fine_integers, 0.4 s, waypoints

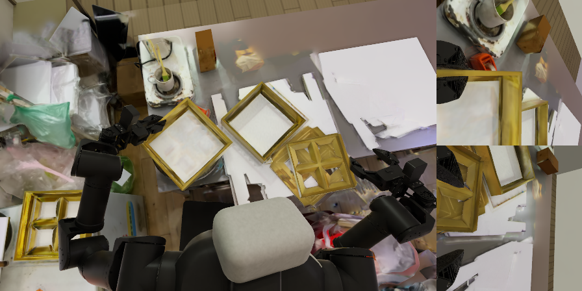R 374 -447 197, 75 31 -59, 37 -93 -2, 92. L 464 303 180, 56 -52 -64, -68 -73 0, 8. Camera 155 69 1102, 23 1 -97, 5 -100 0
37439,-44695,19747,-25993,-4799,-13185,9240,46445,30259,17953,24171,-9531,11234,778

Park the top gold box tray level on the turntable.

37439,-44695,19747,-25993,-4799,-13185,9240,46428,30330,17008,24105,-9470,11247,0
